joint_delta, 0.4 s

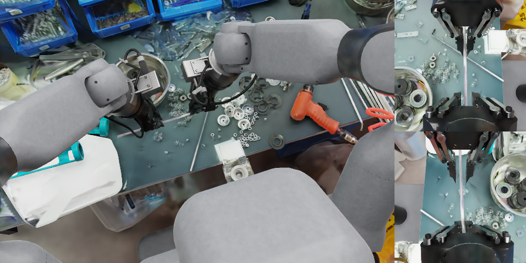R joints -97 -69 51 108 87 -9 -39, 414 -71 129, -1 34 -94, 100 3 0, 5. L joints 100 73 -63 -107 -95 21 34, 411 11 136, 1 -31 -95, -100 -2 0, 18. Camera 59 27 1076, 30 -10 -95, -31 -95 0

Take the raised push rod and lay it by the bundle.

R516527481520500500516495 L456489492475418559468501
